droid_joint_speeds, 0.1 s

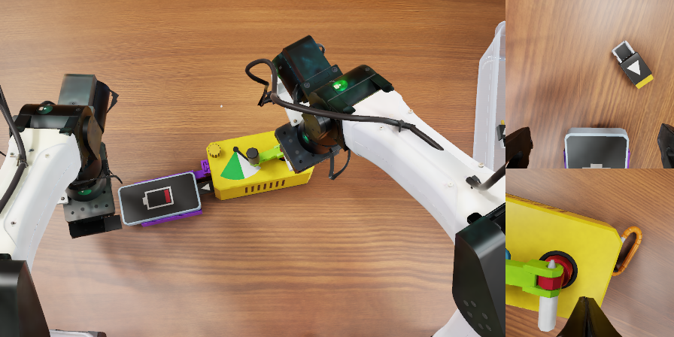R joints 31 104 76 -53 0 3, 316 -60 98, 15 10 -98, 46 -89 -2, 0. L joints -4 89 57 -62 -7 -107, 238 257 80, -7 12 -99, 97 23 -4, 80. Camera 19 35 906, 31 -2 -95, -1 -100 1

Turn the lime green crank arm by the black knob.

[0.00, 0.01, -0.02, 0.01, 0.00, 0.00, 1.00, 0.10, -0.04, 0.04, -0.08, 0.01, 0.10, 0.15]
